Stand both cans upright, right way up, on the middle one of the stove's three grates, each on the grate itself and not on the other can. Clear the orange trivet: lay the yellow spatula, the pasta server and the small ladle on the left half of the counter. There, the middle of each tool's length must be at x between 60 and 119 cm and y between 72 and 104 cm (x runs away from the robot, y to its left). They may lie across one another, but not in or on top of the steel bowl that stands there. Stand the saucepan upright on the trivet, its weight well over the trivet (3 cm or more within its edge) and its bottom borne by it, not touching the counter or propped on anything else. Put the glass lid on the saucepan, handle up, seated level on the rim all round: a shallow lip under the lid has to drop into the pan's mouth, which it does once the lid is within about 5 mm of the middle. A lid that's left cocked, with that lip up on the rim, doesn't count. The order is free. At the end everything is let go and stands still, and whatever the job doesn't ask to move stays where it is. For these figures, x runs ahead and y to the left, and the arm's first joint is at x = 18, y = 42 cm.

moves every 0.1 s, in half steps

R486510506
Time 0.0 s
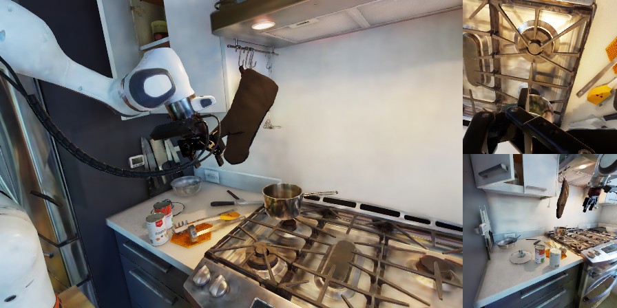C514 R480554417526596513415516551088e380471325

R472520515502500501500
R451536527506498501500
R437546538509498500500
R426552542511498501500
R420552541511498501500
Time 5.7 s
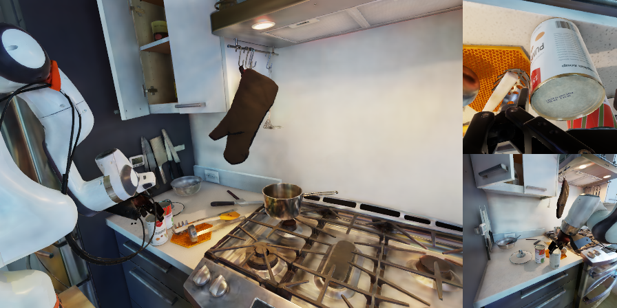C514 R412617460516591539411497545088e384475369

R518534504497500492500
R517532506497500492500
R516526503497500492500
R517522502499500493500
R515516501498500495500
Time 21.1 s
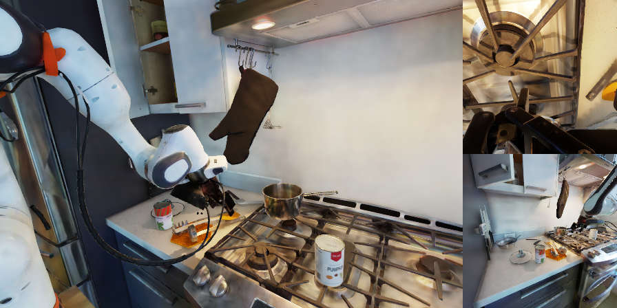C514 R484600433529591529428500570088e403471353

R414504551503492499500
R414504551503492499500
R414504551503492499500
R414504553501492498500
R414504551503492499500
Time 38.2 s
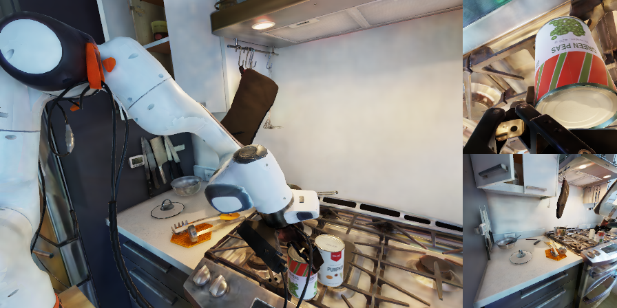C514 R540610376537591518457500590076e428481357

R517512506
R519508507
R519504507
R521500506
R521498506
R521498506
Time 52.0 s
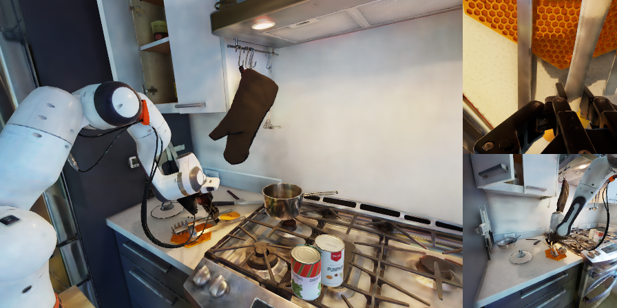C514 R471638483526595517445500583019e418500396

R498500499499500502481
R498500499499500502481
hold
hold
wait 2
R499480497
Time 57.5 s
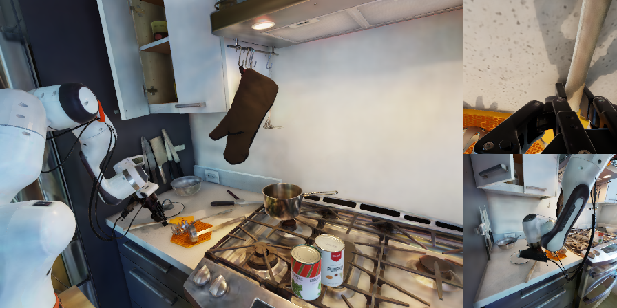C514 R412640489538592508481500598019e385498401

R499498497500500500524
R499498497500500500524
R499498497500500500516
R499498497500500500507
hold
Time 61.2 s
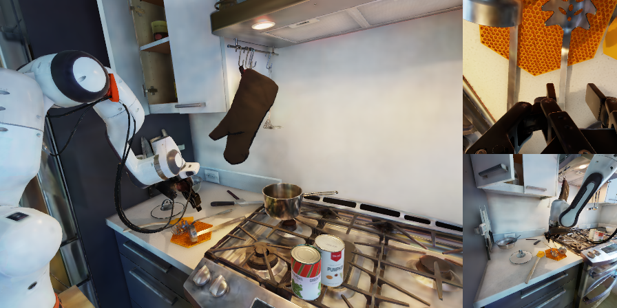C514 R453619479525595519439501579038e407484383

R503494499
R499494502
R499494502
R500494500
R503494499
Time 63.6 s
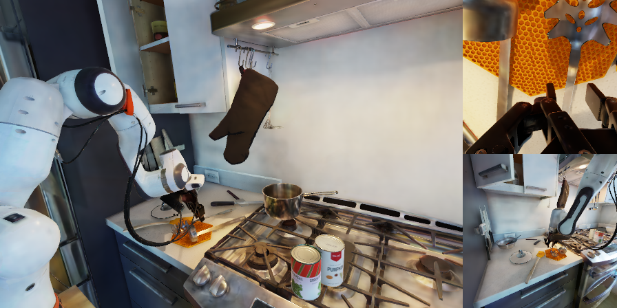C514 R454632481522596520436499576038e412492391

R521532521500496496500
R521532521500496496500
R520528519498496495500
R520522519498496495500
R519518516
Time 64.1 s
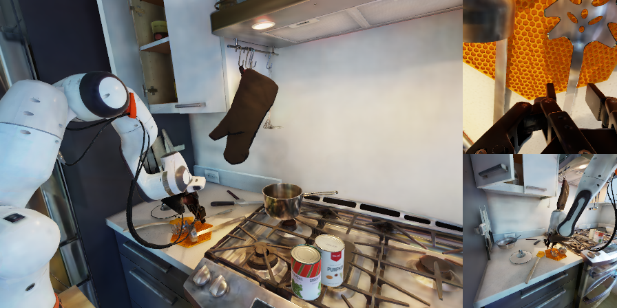C514 R455635481521596520435499576038e412494393

R517516515
R517514515
R517514515
R514514512
R509512509
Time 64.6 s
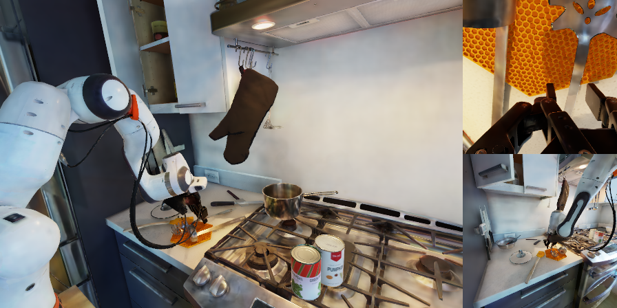C514 R457636483523595520434500575038e413496394

R502508505
R498502504
R496496503
R496494500
R496496498
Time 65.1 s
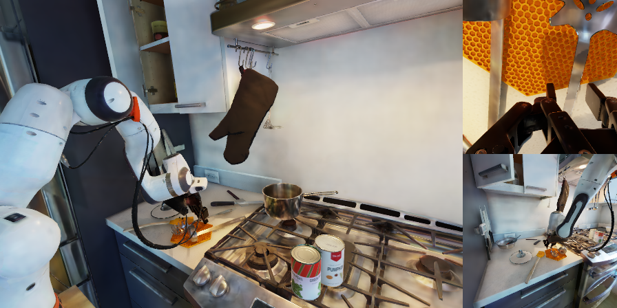C514 R457637484523595520433501575038e413497396

R498496495
R500496496
R500496496
R498496495
R497496496
R497496496
R497496496
R497496496
R497498496
R498498495
R498500495
R498500495
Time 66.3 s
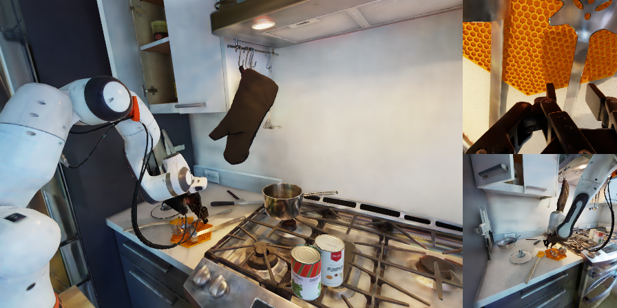C514 R457637484523595520434500575038e413497395

R497500496
hold
hold
hold
hold
R500500500500500500462
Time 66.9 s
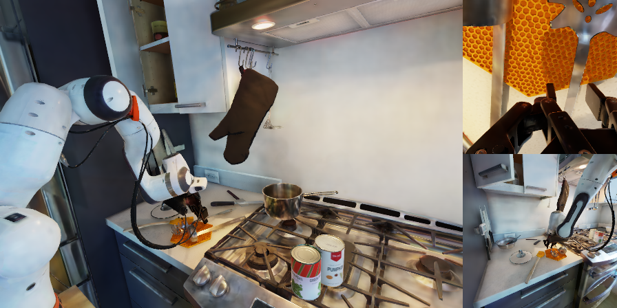C514 R457637483523595520434501575037e413496395

R500500500500500500462
R500500500500500500464
R500500500500500500474
R500500500500500500483
R500500500500500500490
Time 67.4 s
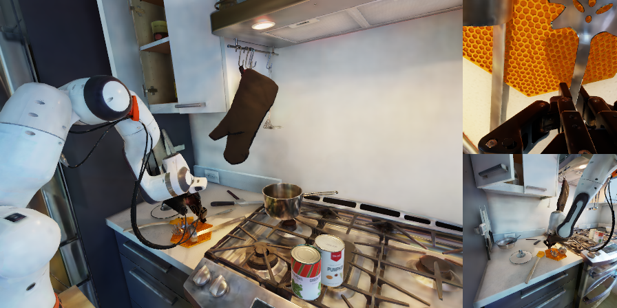C514 R457637483523595520434501575011e412496395

R500500500500500500490
R500500500500500500490
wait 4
R497466501
R495434502500502500490
R460414509500514500490
R427408513499524502490
R399434515497532501490
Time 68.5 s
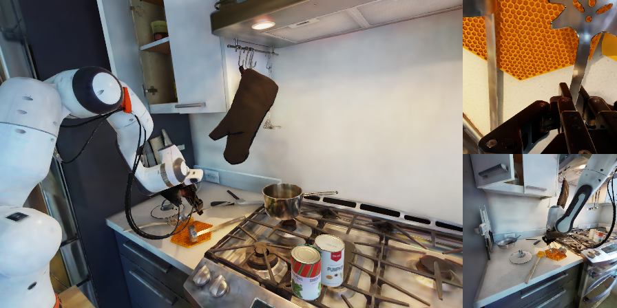C514 R452626486525595520439499579011e408491391

R390464515497534501490
R397488514497534501490
R411500514496534498490
R421502515497534496490
R425500521497534496490
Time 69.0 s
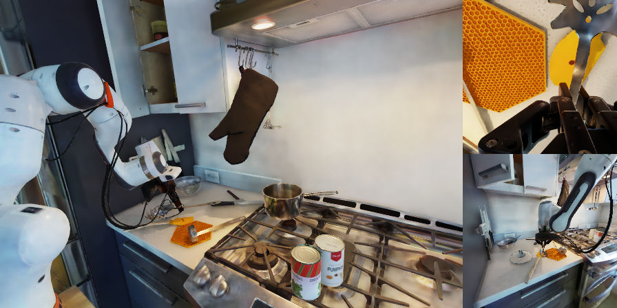C514 R430624488527595514456499590011e397488391

R423496529497534496490
R423498533498534495490
R421500537498534495490
R419506538497534496490
R418512540497534496490
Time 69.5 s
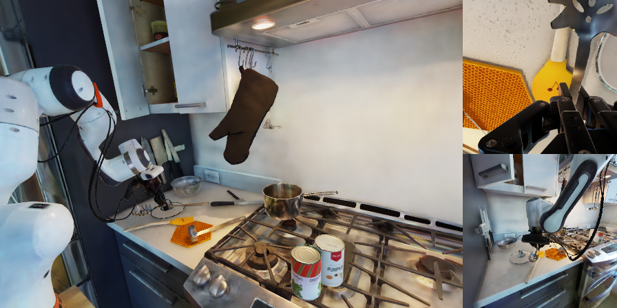C514 R413622491531595509475499597011e389489392

R417516542498534499490
R427538540498530499490
R442554536498524499490
R458562531496518500490
R470562525496516500490
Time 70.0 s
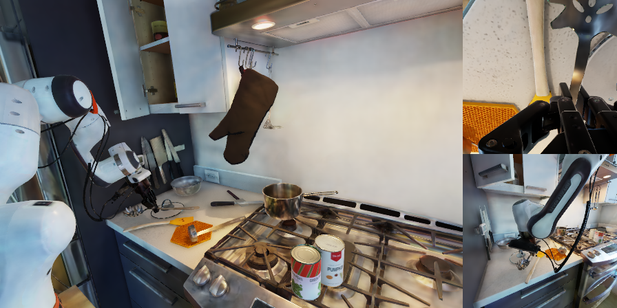C514 R401627495533594505490499599011e384494397

R479552525496512500490
R485544522497510501490
R488538519497506501490
R492534516
R492534516
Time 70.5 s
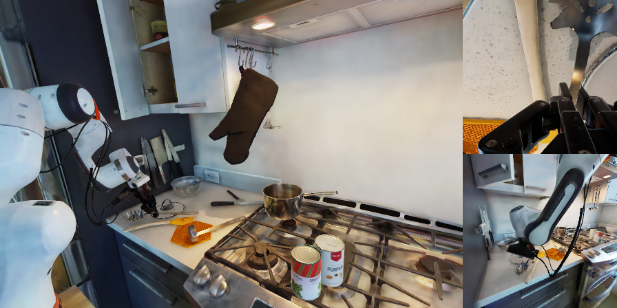C514 R400633495534594503493500600011e382498400

R491532518
R491534518
R490532520
R490528520
R492522521
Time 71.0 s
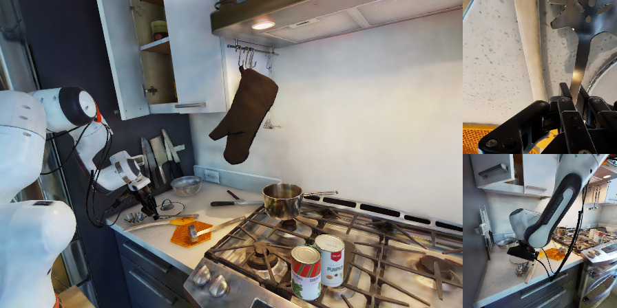C514 R400635495534594502494501600011e382500402

R492518521
R492516521
R492516521
R492516521
R491516518
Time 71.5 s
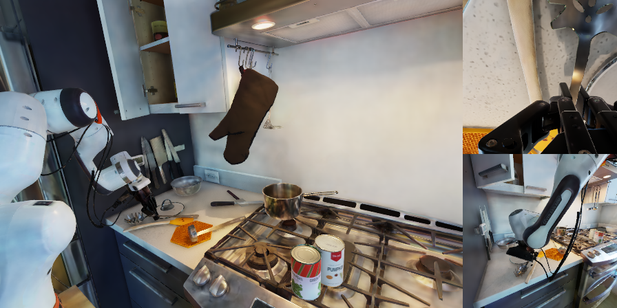C514 R399636496533594502495500600011e382501402

R494512513
R498506508
hold
hold
hold
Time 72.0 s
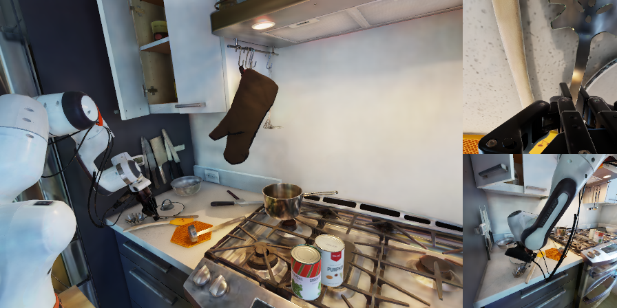C514 R399638498533594502495500600011e381503404

R500498496
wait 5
R500498496
R500498496
R500498496
R500498496
R500498496
R500498496
R500498496
R500498496500500500519
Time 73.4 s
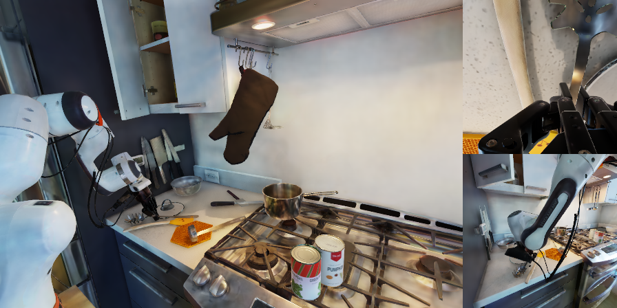C514 R399638498533594502494500600011e381503404

R500498496500500500519
R500498496500500500519
R501498498500500500510
hold
hold
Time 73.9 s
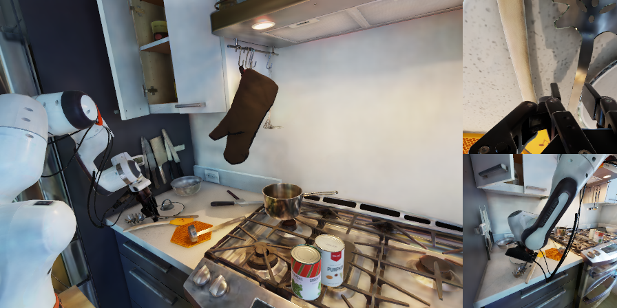C514 R399638498533594502494500600030e381502403

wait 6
R493482501
R487462500
R493428483499496502504
R502400463496492503500
R529414441496488503513
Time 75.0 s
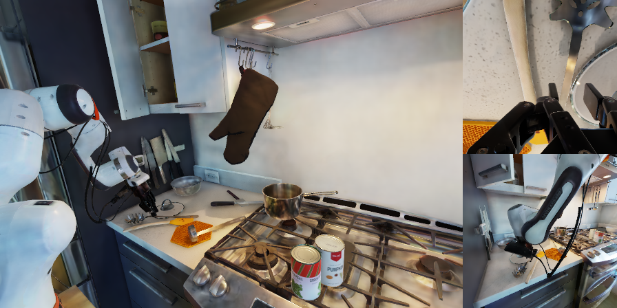C514 R398629498532595504491498600035e382497399

R552434425496486504509
R570462416496484504507
R578478418496482504509
R578484423498482504509
R576484428500480504508
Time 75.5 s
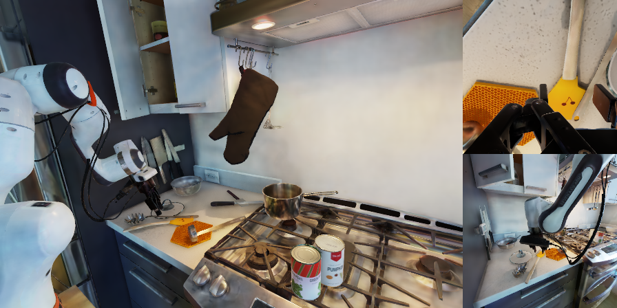C514 R410622484529596504482501598053e388487389

R572482431500480504509
R572480431500478504509
R572478431501478503508
R573476433501480503509
R573476433501480503509
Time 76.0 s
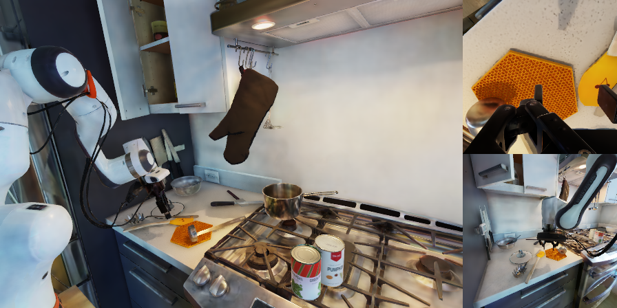C514 R424620472525597507471501596065e394481380

R573476433501480503509
R572478435500478504511
R572478435500480504509
R568478440500482504507
R548482457501486503500
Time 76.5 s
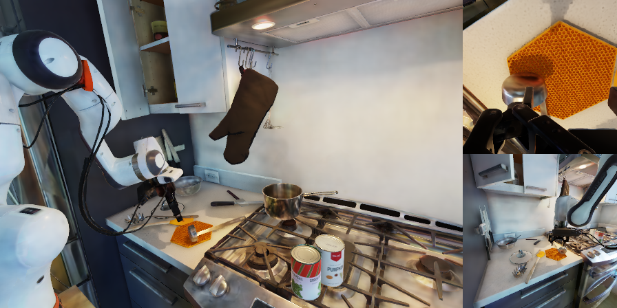C514 R438618459521597508460501592080e399477372

R540484464501488503509
R534486472501490503509
R532488476501490503508
R532488480501492503500
R529490483502494501500
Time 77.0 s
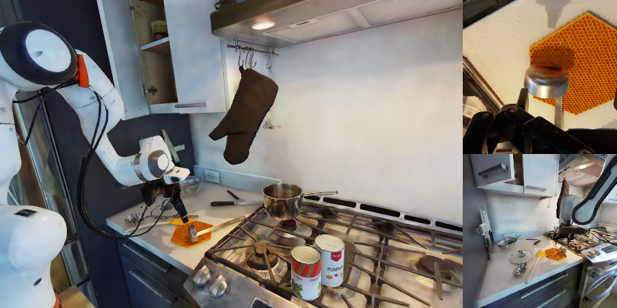C514 R444616453519598509454501589088e401475368

R525490486502494501500
R521490488
R521490490502496501500
R521490493502496501500
R521490493
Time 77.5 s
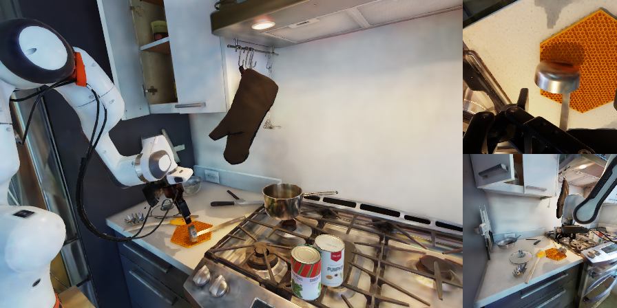C514 R447615451518598509452501588088e401475366

R518492495
R514494498
R510494503
R507494504
R509494504
R509494504
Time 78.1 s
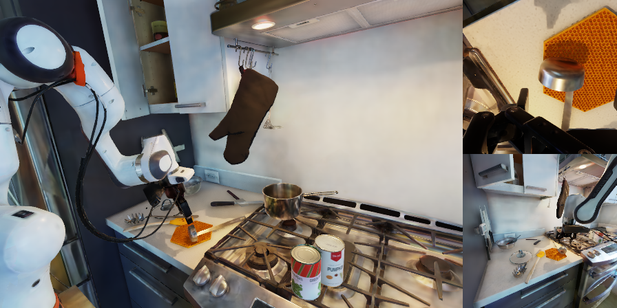C514 R448615450518598510451500587088e402474365

R507494504
R505496503
R501498503
R498500504
R498500504
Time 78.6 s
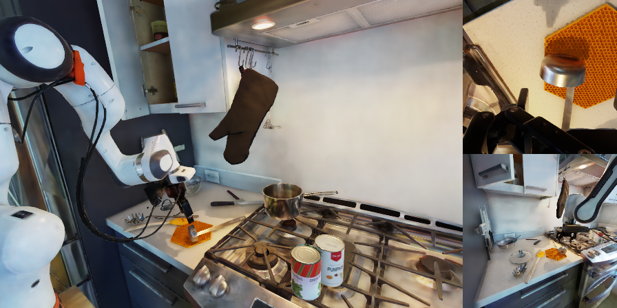C514 R449614450518598510451500587088e402474365

R498500504
hold
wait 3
R506530505
R512558508
R515578510
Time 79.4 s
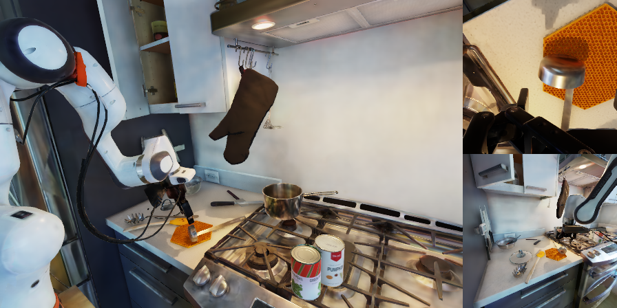C514 R449617450518598511451499587088e402475366

R513572509
R514570512
R513562515
R514556518
R513552515
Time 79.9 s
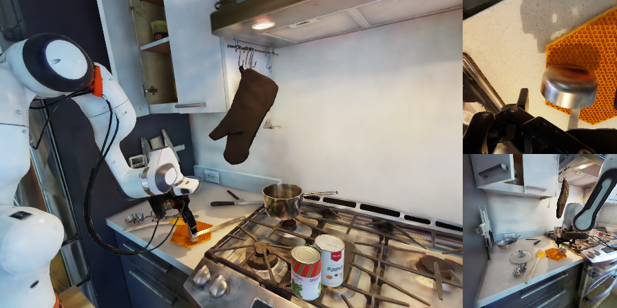C514 R450627451518598511451499587088e405479375

R511546514
R510540512
R508536511
R508534511
R508532511
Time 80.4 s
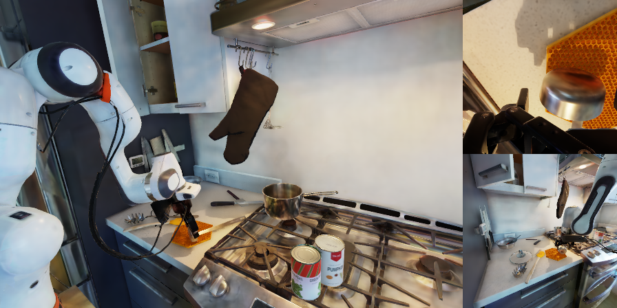C514 R451632451518598510451500587088e406482380

R508532511
R506526510
R505522507
R504518506
R504514506
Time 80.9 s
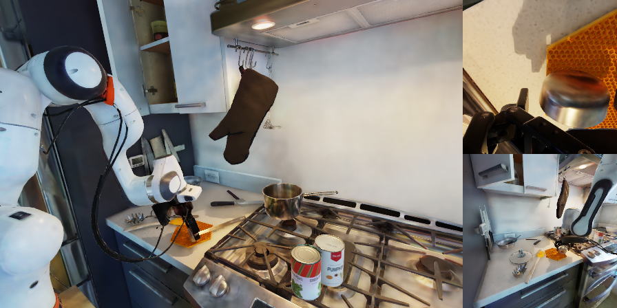C514 R452634452518598510451500587088e407484382

R504512506
R504512506
R502512505
R503510504
R501506503
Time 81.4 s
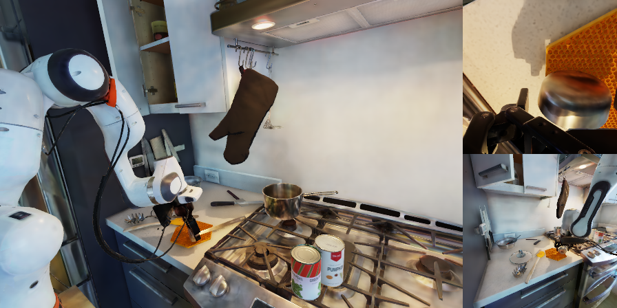C514 R452635452518598510451500587088e407485383

hold
hold
hold
hold
hold
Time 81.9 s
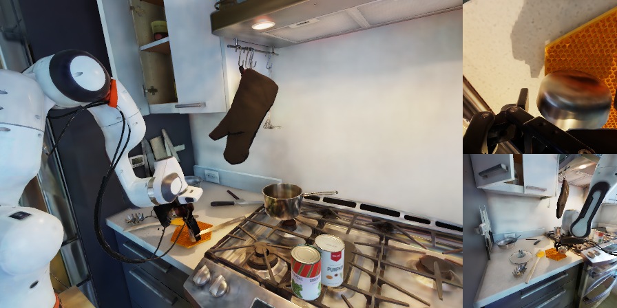C514 R453636453518598510451500587088e408485384

hold
hold
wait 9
R499498497498498499460
R499498497498498499460
R499498497498498499460
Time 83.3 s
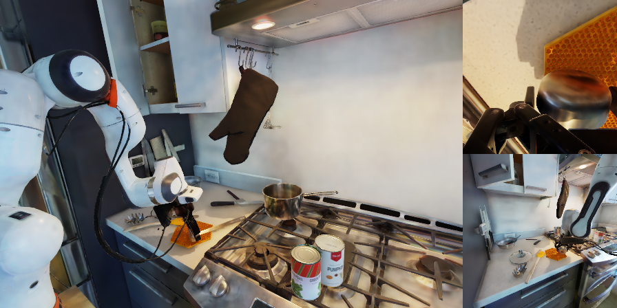C514 R453636453518598510451500587072e408485384

R499498497498498499460
R499498497498498499460
R499498497498498499460
R499498497498500499460
hold
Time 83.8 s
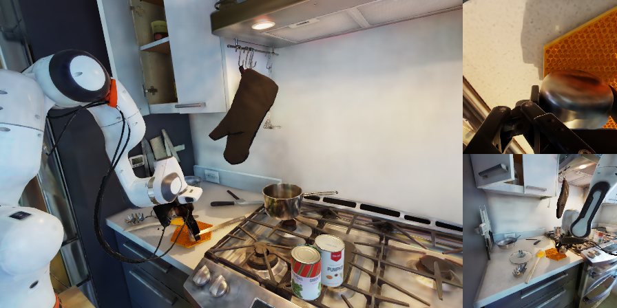C514 R452636453518598510451500587068e407485384

hold
R502498496
R502500496
R502458496
R501416498
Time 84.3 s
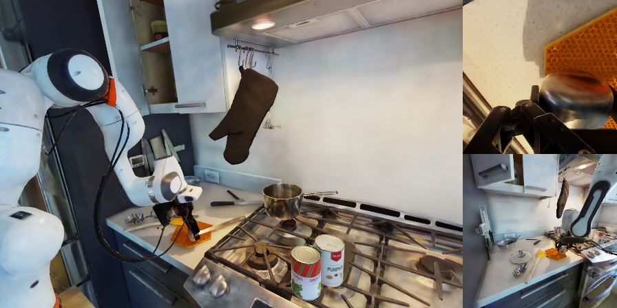C514 R452634453519598509451501587068e407484382

R500374500
R496350498
R465372494502494501490
R434406490501490503490
R415442487501486503490
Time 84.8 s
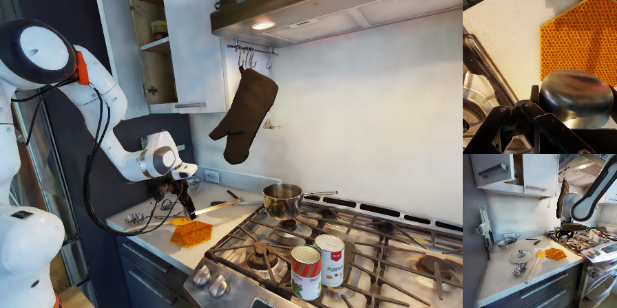C514 R449612453519598510451501587068e402475365

R403470492501486503490
R402484496502486501490
R400490500500488500490
R401490507500488500490
R401486511500488500490
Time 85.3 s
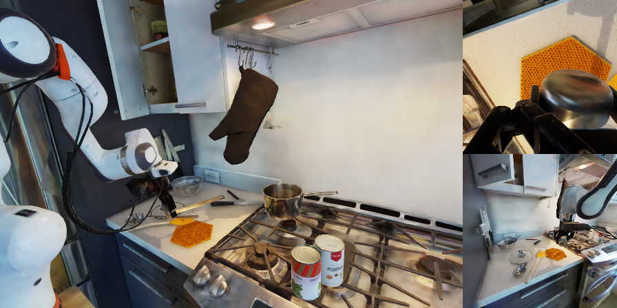C514 R431608453518598511444501583068e397472358

R403484515502488501490
R405484520502488501490
R405484525503486499490
R406486527503486499490
R409486535500486500490
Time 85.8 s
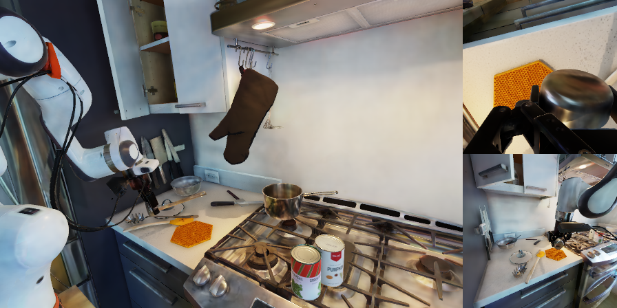C514 R413606456517598513437500577068e394471355

R411486541500486500490
R413484549500488500490
R414484560500488500490
R417486568500488500490
R416490575500486500490
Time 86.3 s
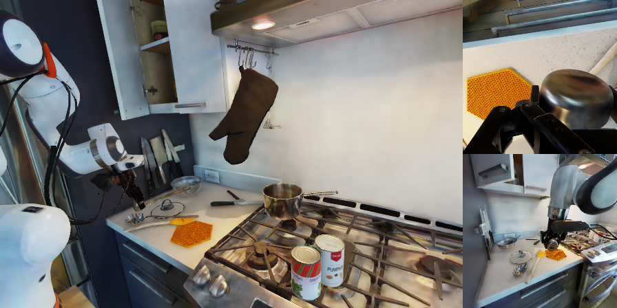C514 R397601462517597516430501571068e391471356

R420496585499486502490
R422500591499486502490
R424502596498486504490
R428504601498486504490
R431506604496486503490
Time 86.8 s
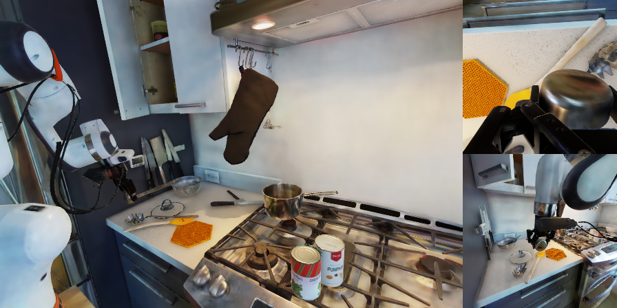C514 R385598474516597518424500565068e389473363

R432506607496486503490
R436508611496484503490
R441508616496484503490
R444510617496482503490
R448512619496482503490
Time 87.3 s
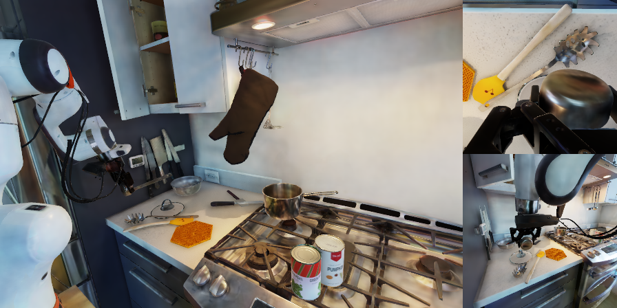C514 R376595490515597519420501560068e388478374

R449512622498482504490
R452514624498484504490
R455524623496484503490
R459532625496484503490
R460540621496484503490
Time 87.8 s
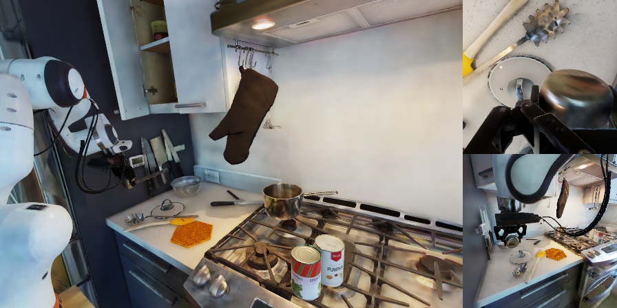C514 R370594507514597520415501553068e386485387

R467568602498486504490
R475592582498488504490
R479610565498490504490
R481618551498492504490
R482620545502492505490
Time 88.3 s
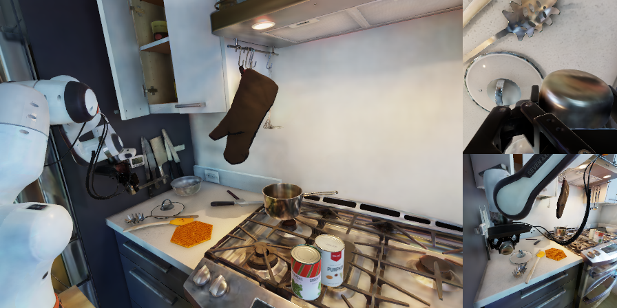C514 R368608515514597518413503550068e385495398

R482620540504494506490
R485616535504496506490
R486606533504498504490
R486594533504498504490
R486580533506498505490
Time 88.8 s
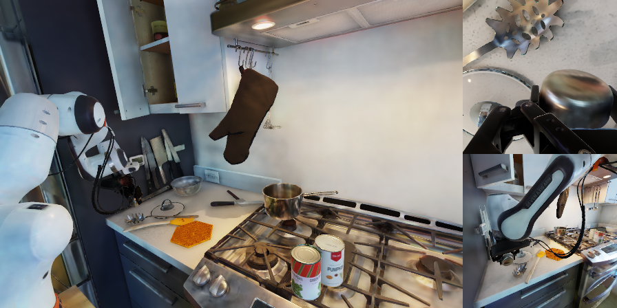C514 R368625516514597518412503548068e385503405

R487568531506500505490
R488560530506500505490
R489552528504500504490
R487548527504500504490
R487544527504500504490
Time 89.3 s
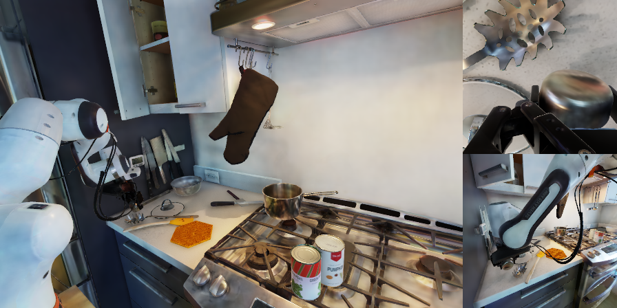C514 R367631517513598518412503548068e384507407

R487544527506500505490
R489544526506500505490
R489544526506500505490
R490538524504500504490
R488532523504500504490
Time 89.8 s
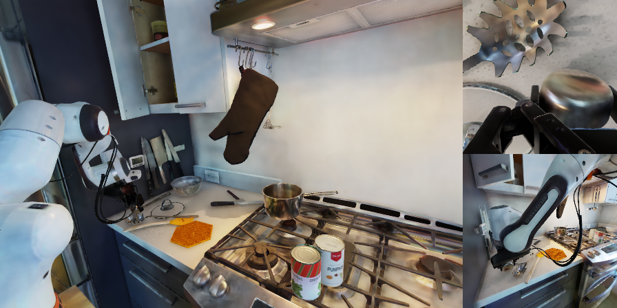C514 R367634517513598518413503548068e384509408

R488528523504500504490
R488524523504498504490
R488524523504500504490
R489526522504500504490
R490524520504500504490
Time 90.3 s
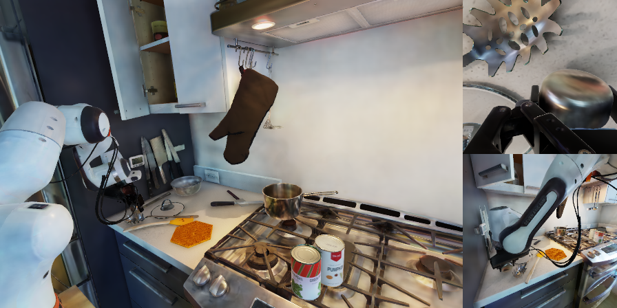C514 R367636519512597519412502548068e384510409

R493520514
R496510509
R497502501
R497502496
R498502495
